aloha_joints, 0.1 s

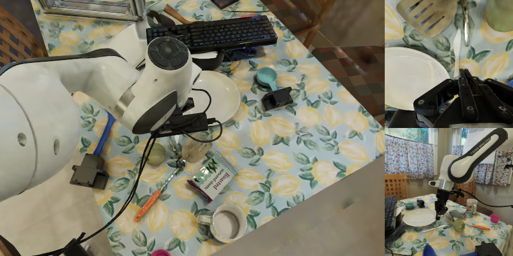R joints -3 40 12 -98 5 145 -49, 701 114 73, 12 18 -98, -79 61 2, 0. Camera 462 -176 717, 34 29 -89, 66 -75 0
[-0.059, 0.696, 0.203, -1.705, 0.083, 2.534, -0.861, 0.01]

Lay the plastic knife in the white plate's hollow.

[-0.054, 0.705, 0.198, -1.699, 0.077, 2.536, -0.860, 0.34]
